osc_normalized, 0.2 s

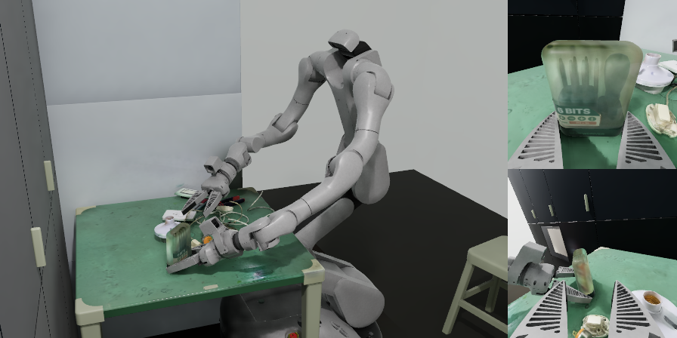R 598 95 127, 69 63 -34, 62 -77 -15, 82. L 680 206 14, 64 -60 -48, -69 -73 0, 113. Camera 955 1693 877, -32 -88 -34, -94 34 0

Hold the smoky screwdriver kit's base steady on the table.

[0.074, 0.203, -0.031, -0.153, -0.041, 0.132, -0.40, 0.005, 0.002, 0.006, 0.000, -0.004, 0.000, -0.70]
